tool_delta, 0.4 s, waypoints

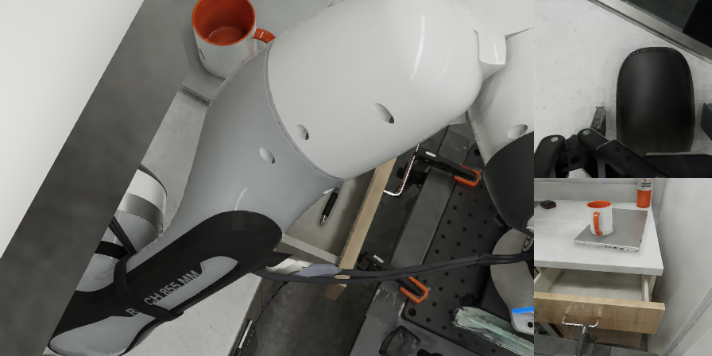R -227 865 88, 2 97 -25, -100 0 -8, 83. Camera 1058, 0 95 30, 100 0 0

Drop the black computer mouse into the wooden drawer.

R500500500500500500457
